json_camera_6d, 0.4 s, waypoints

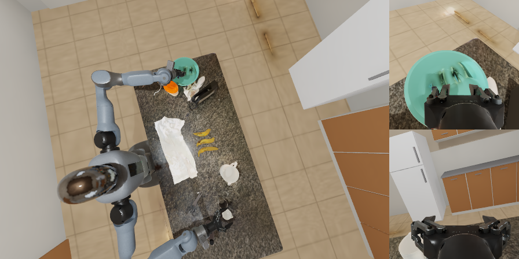R 227 536 949, 89 -32 34, 30 95 11, 103. L -94 -468 1226, 36 -41 84, 90 39 -19, 44. Camera 1329, 0 -13 -99
{"right": {"position": [0.227, 0.536, 0.949], "rotation": [0.352, -0.007, -0.936, 0.299, 0.949, 0.105], "gripper": 0.103}, "left": {"position": [-0.094, -0.468, 1.226], "rotation": [0.254, -0.823, -0.509, 0.899, 0.395, -0.190], "gripper": 0.044}}

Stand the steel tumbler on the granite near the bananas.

{"right": {"position": [0.273, 0.537, 1.019], "rotation": [0.483, 0.173, -0.858, -0.021, 0.982, 0.186], "gripper": 0.103}, "left": {"position": [-0.094, -0.468, 1.226], "rotation": [0.254, -0.822, -0.510, 0.898, 0.396, -0.192], "gripper": 0.045}}
